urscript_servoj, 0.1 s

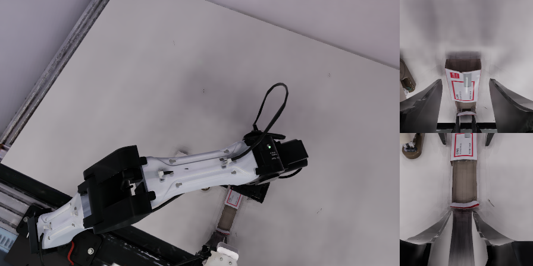R joints 91 103 42 -26 70 88, 143 -44 23, 94 3 -34, 4 -100 1, 22. L joints -50 135 112 -65 -3 -50, 272 -43 24, 7 1 -100, 0 -100 -1, 54. Camera 143 11 759, 29 12 -95, 40 -92 1
servoj([1.5831, 1.8058, 0.7308, -0.4624, 1.2209, 1.5285]) # right
rq_move(194) # right
servoj([-0.8716, 2.3530, 1.9462, -1.1361, -0.0516, -0.8700]) # left
rq_move(110) # left

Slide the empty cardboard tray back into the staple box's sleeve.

servoj([1.5761, 1.7952, 0.7110, -0.4357, 1.2116, 1.5071]) # right
rq_move(195) # right
servoj([-0.8658, 2.3755, 1.9452, -1.1280, -0.0494, -0.8632]) # left
rq_move(107) # left
